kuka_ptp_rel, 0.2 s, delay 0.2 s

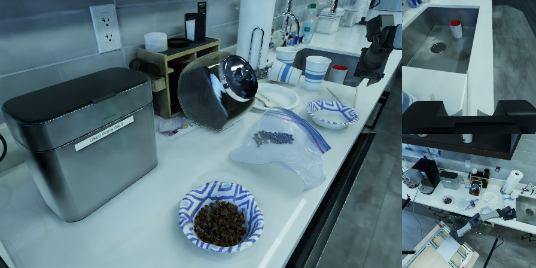R joints -30 133 118 -27 21 19, 500 -341 61, 43 -66 -62, -85 -53 -3, 28. Camera 13 565 395, 74 -39 -54, -46 -89 0

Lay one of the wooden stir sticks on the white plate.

PTP_REL {A1 -0.04, A2 0.33, A3 0.36, A4 -0.18, A5 -0.12, A6 -0.08}
GRIP(27.9)
